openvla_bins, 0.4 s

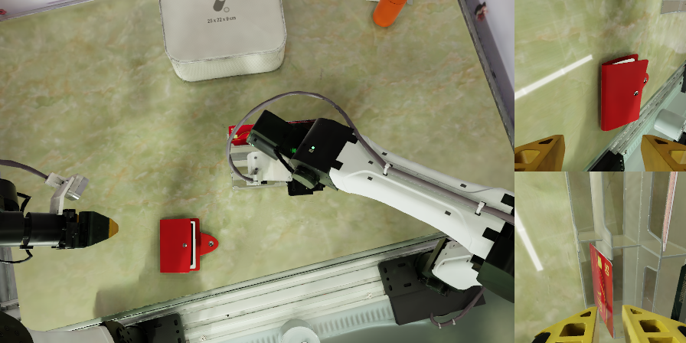R 81 -7 730, 0 5 100, -8 -100 5, 14. L -285 109 715, 72 10 69, 69 -15 -71, 49. Camera 808, 0 -17 -99

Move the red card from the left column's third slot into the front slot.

95 125 114 149 126 128 42 128 128 128 128 128 128 137
